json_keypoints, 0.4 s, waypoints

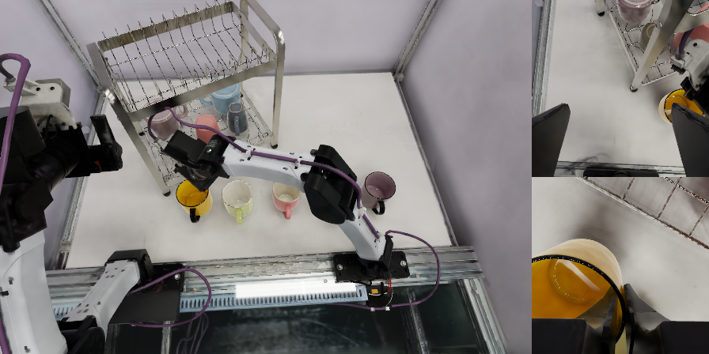R 243 153 101, 35 39 -85, 78 -62 4, 6. L 188 314 367, 85 4 -52, 4 -100 0, 90. Camera -155 -4 857, 47 -3 -88, -6 -100 0
{"right": {"points": [201.0, 106.6, 203.2, 232.2, 161.6, 100.4, 253.0, 145.2, 101.3]}, "left": {"points": [85.9, 309.4, 429.5, 190.4, 258.8, 366.6, 185.9, 368.8, 367.1]}}

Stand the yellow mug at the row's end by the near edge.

{"right": {"points": [203.5, 110.6, 190.6, 234.5, 167.7, 89.2, 250.6, 155.8, 89.4]}, "left": {"points": [85.9, 309.3, 429.5, 190.5, 258.2, 366.8, 186.1, 369.0, 367.2]}}
